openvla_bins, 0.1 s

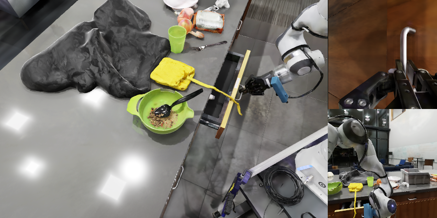R 395 -87 1056, -75 36 55, -64 -61 -47, 10. Camera 763, -1 -52 -86

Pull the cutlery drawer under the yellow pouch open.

146 135 124 128 128 128 0
